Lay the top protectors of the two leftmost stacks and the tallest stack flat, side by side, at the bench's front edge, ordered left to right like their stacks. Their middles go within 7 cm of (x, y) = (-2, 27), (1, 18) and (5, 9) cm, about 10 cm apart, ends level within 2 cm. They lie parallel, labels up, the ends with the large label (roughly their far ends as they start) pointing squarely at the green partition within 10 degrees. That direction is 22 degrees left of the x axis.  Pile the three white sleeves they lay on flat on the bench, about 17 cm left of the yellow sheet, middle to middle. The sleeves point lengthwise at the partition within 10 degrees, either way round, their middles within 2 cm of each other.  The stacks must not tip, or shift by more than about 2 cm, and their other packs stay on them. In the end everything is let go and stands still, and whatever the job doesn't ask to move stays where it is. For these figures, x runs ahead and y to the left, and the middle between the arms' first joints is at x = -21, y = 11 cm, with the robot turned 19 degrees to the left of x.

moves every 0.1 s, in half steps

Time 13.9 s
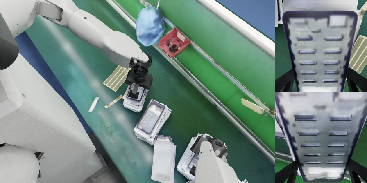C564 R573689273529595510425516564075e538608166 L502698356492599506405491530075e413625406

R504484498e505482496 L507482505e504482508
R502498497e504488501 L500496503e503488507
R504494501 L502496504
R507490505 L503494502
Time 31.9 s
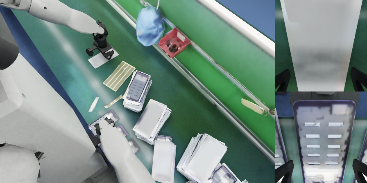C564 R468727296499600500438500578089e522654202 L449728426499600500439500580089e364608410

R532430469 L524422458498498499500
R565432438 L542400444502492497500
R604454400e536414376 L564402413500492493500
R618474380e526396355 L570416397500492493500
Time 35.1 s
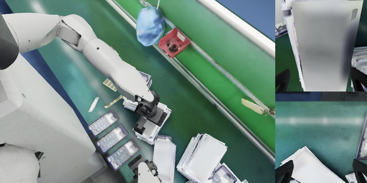C564 R507712254500600500439500579089e528614157 L516704315509600503415507553089e432641387

L501498506
L507494507
L504494505
L502496504
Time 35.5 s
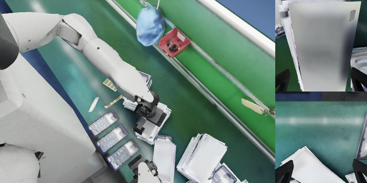C564 R507712254500600500439500579089e528614157 L516704315509600503415506553089e432641388

L502498504
hold
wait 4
L498512503500498500500
L497522505500494500500
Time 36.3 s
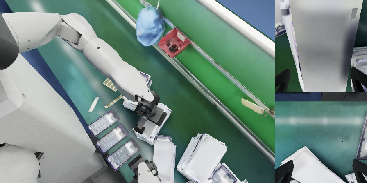C564 R507712254500600500439500579089e528614157 L517704316510599503415507552089e432641388

L494520505
L493514500
L495506497
L497504498
L498504499
L497504498
L497504498
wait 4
L499508502
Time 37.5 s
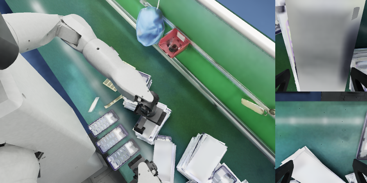C564 R507712254500600500439500579089e528614157 L516706317510599503414507550089e431641388

L495516504
L495514504
L493508503
L496502502
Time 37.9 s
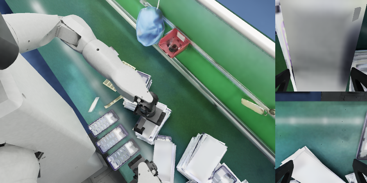C564 R507712254500600500439500579089e528614157 L516708317510599503414507550089e430642387

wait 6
L502504501
L502510501
L500508500
L498506499
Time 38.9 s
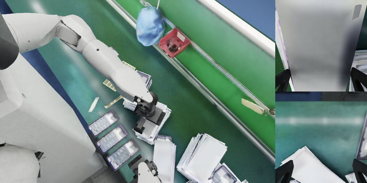C564 R507712254500600500439500579089e528614157 L516709318510599503414507550089e430642388

hold
hold
hold
L501502498
L501504498
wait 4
L499502502500500500495
L499502502500500500495
L499502502500500500491
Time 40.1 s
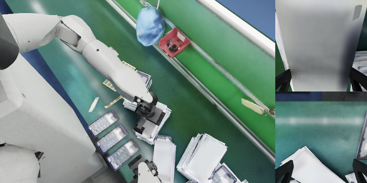C564 R507712254500600500439500579089e528614157 L516709317511599503414508550085e430642387

L500500500500500500491
L499500502500500500491
L497500500500500500495
L498500499500500500495
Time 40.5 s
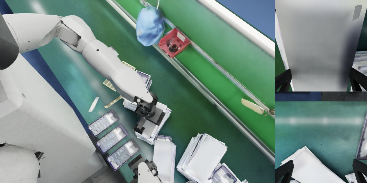C564 R507712254500600500439500579089e528614157 L516709317511599503414508550084e430642387

L498488499500500500495
L496476499500500500505
L496462499
L500450497
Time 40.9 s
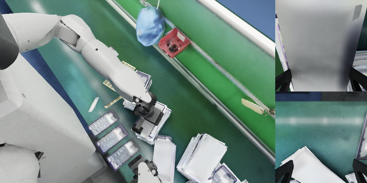C564 R507712254500600500439500579089e528614157 L514708317509600503414506550084e429642388

L504462501
L509476501
L504490501
L504492501
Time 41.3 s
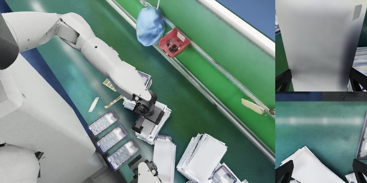C564 R507712254500600500439500579089e528614157 L514703317510599503414507551084e430641389

L504492501
L504492501
L503494500
L504496501
L503496500
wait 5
L498476503
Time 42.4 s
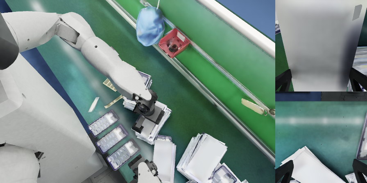C564 R507712254500600500439500579089e528614157 L514702317510599503414507550084e429640390

L495452507
L473446549500504500500
L452456589502506501500
L423482627502508504500e395436580
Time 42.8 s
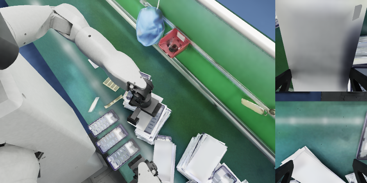C564 R507712254500600500439500579089e528614157 L509693325510599502416508553084e423634396

L415498643502510504500e377432578
L410500649502512504500e363430570
L405502646501514506500e359434558
L421504616501510506500e385446542
